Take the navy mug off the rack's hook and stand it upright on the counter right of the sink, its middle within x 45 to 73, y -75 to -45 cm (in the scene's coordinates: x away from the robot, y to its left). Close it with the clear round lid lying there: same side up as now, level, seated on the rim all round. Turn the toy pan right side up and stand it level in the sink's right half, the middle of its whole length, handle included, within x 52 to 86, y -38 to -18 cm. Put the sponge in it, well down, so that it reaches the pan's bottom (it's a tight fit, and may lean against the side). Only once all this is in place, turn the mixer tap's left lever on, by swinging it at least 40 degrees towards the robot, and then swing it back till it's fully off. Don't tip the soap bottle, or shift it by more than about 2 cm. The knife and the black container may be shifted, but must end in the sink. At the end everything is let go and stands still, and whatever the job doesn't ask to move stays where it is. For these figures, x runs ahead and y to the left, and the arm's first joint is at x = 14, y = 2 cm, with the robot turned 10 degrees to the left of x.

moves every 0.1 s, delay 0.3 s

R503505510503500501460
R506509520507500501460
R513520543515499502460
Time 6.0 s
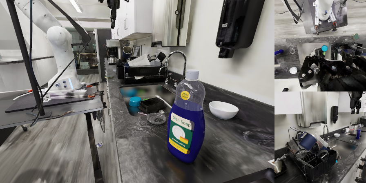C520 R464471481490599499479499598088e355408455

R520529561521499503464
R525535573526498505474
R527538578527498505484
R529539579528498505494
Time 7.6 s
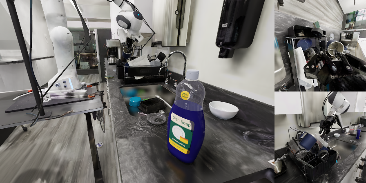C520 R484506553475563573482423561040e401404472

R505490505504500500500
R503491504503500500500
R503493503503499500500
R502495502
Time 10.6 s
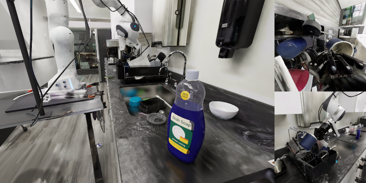C520 R483515569481559579486419557006e407406480

R498501500
R498501500
R498501500
R498501500
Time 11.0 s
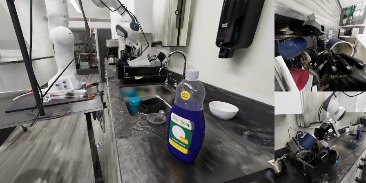C520 R482515568481559578486419557006e406406480

R498501500
R498501500
R498501500
R498501500
R498501500
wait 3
R501495496495500499494
R502490492490500497494
R505481486481500494494
R507473483475500492494
R508466483471501491494
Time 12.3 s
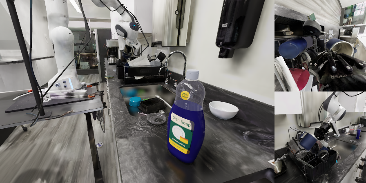C520 R482515568482561577486421559006e405405479

R508462486469501490494
R504465489474502492494
R501468491479502493494
R490475489487502496494
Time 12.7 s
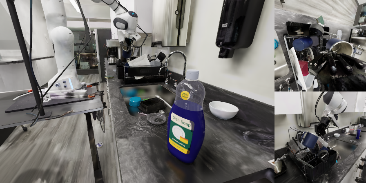C520 R483509563485580558480440578006e398403475

R478480486491502498494
R468483483494501500494
R459485479495500500494
R467485466494500500494
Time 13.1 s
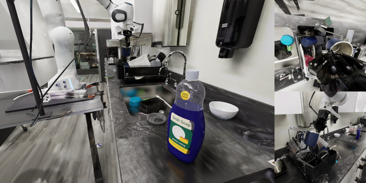C520 R481502561493592539477460589006e392402472

R479481453493501499494
R497478436490501497494
R510477424487501497494
R520478416484502496494
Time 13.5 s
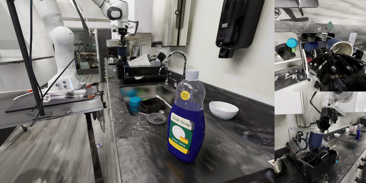C520 R471500557493594533476467591006e384402466

R525480413482502496494
R526485412484503496494
R525489412486503497494
R523497409490503499494
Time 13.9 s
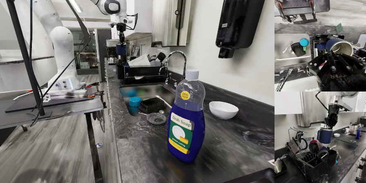C520 R473496536497598519475481595006e377402460

R520503406492503500494
R516510404496503500494
R513513405498503501494
R512515407500503500494
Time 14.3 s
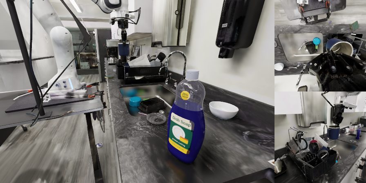C520 R480496511502600504478497597006e373403458

R513516409
R514517410501502499494
R514517410501502499494
R516518409501503499494
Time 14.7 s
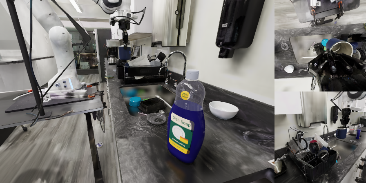C520 R483502484500600500482500598006e371403456

R517520408500503499494
R518521407500503500494
R519522406499503500494
R521521404498503501494
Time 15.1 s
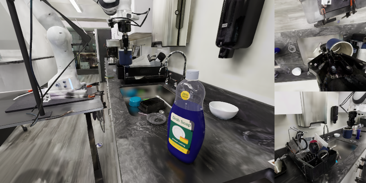C520 R486508458501600502486499599006e372404455

R522520402498503501494
R523520401498503501494
R523520402499503501494
R523521401499504501494
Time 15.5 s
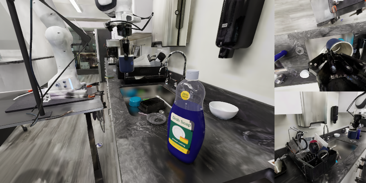C520 R488516433502600502490498599006e379403454

R524521400499504501494
R524522398498503501494
R524522397498503502494
R524524394497503502494
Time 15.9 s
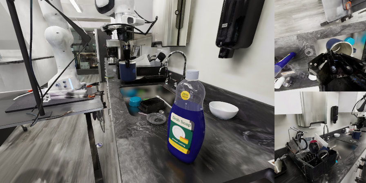C520 R492523408503600503494497600006e395404455

R524526392497502502494
R523530397498501501494
R523532404
R522535411
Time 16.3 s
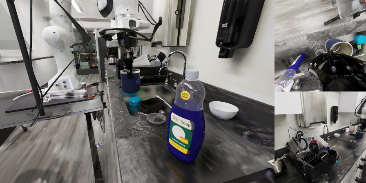C520 R495530381503600502499498600006e417410454

R522537416501499500494
R521538426
R520539435501498498494
R517533454
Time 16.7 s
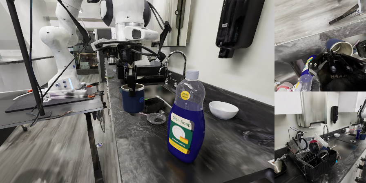C520 R499541356502600499502500600006e435424444

R514526471
R512511483
R512499489
R510491490500498498494
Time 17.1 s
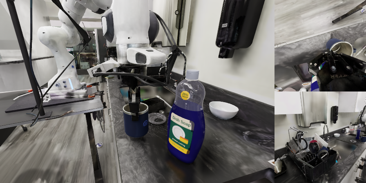C520 R501555340502600500502500600006e443438433

R507490491
R505491490
R504491491
R503493492
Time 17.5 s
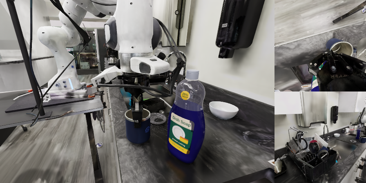C520 R503559339502600500501500600006e444442431

R500495494
R499498496
hold
hold
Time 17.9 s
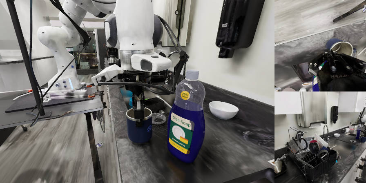C520 R504557337504600500501500600006e444442430

hold
hold
hold
hold
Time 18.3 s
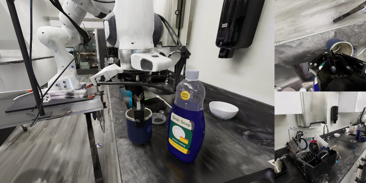C520 R504557336504600500500500600006e445443430

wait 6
R499503502
R497507502500500501494
R496509502
R494512503501500502494
R495510502
R496508502
R497505501500500501534
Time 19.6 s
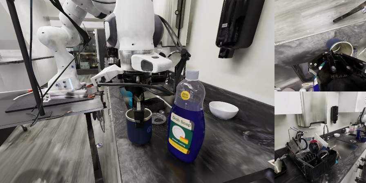C520 R504558337503600501500499600006e445443430

R498503501500500501534
R498503501500500500533
R498503501500500500523
R498503501500500501514
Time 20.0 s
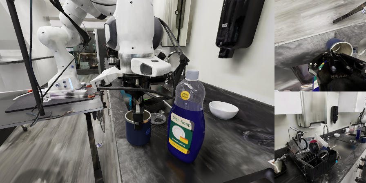C520 R503559337502600501500499600011e445444430

R498503501500500501505
R498503501
R498503501
R498503501
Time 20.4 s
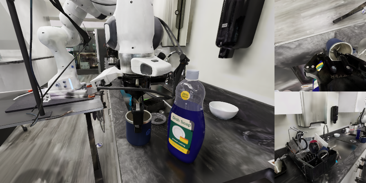C520 R503559337502600501500499600040e445444430

R499502501
hold
hold
hold
hold
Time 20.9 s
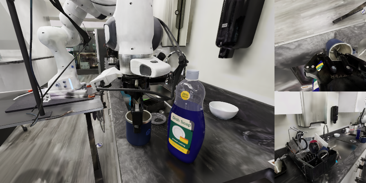C520 R502560337502600501500499600039e445444430

hold
hold
hold
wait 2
R501487499
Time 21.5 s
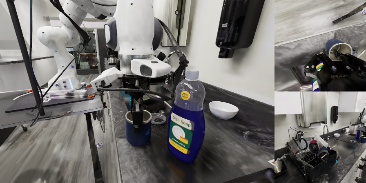C520 R502560337502600501500499600039e445444430

R501473499
R502458501500501499500
R502446504501502499500
R509455520501511499500
R517470536502520499500
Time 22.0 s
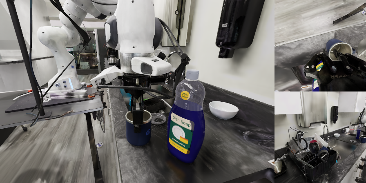C520 R503558337501600500500500600039e445443430

R526488556502530499500
R532500569502537500500
R535507574501540499500
R537508572501541498500
